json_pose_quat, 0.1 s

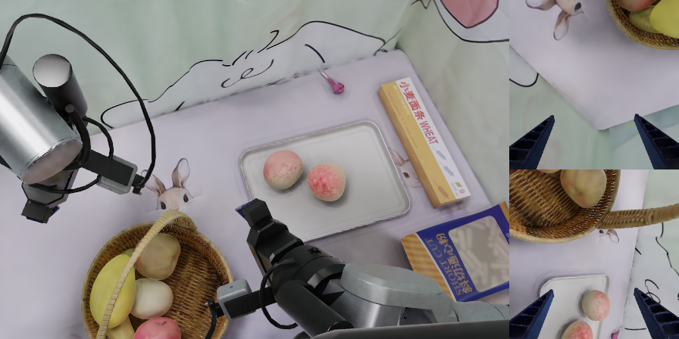R 327 37 160, 51 43 -75, 68 33 65, 93. L 426 313 208, 15 14 -98, -94 33 -9, 94. Camera 142 45 866, 39 -3 -92, -7 -100 0
{"right": {"position": [0.327, 0.037, 0.160], "rotation": [0.120, 0.472, 0.807, 0.333], "gripper": 0.093}, "left": {"position": [0.426, 0.313, 0.208], "rotation": [0.102, -0.578, 0.809, 0.016], "gripper": 0.094}}

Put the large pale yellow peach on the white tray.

{"right": {"position": [0.312, 0.060, 0.153], "rotation": [0.119, 0.412, 0.847, 0.316]}, "left": {"rotation": [0.102, -0.578, 0.810, 0.015]}}
